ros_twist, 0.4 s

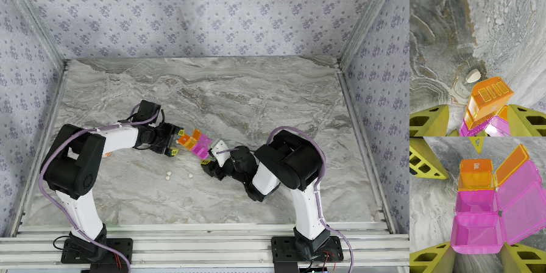R 302 -20 12, 57 71 -42, 78 -63 -1, 37. L 352 81 32, 25 -57 -78, 78 -35 51, 47. Camera -164 -15 963, 50 0 -87, -1 -100 -1

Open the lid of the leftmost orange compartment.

right_twist: {linear: {x: 0.000, y: 0.000, z: 0.000}, angular: {x: 0.00, y: -0.01, z: 0.00}}
right_gripper: {position: 0.000}
left_twist: {linear: {x: 0.013, y: -0.014, z: -0.002}, angular: {x: 0.00, y: 0.00, z: 0.00}}
left_gripper: {position: 0.046}
